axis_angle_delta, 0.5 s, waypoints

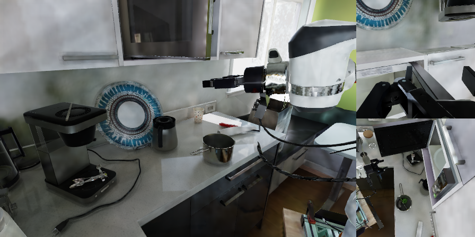R 490 -42 455, 99 -5 -14, 6 100 6, 70. Camera 323 539 561, 40 -84 -36, -90 -43 0

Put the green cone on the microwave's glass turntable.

position: -0.7 -4.7 -4.7; rotation: 0.19 0.68 0.71 9.9; gripper: 7.0
